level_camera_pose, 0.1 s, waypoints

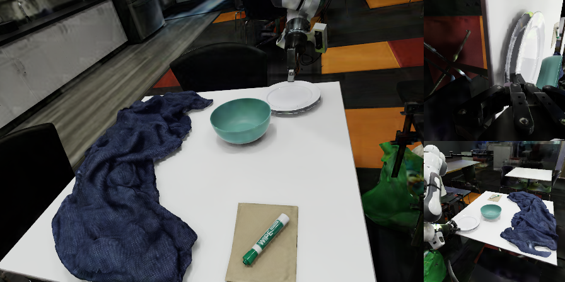R 179 436 863, -31 55 -78, -21 -84 -50, 4. Camera 465, -13 59 80, 98 22 0
R545609466469555422479416450004

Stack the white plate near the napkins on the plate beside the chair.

R545609466469554422479416450000
